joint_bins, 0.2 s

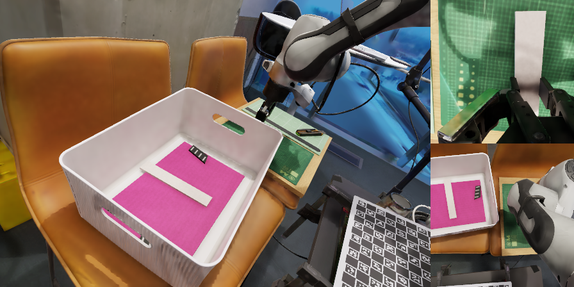R joints -23 47 3 -98 -1 147 -30, 631 -223 64, 3 3 -100, -15 99 3, 30. Camera 455 442 440, 33 -73 -60, -77 -57 27

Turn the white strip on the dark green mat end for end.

113 130 144 129 110 127 57 0
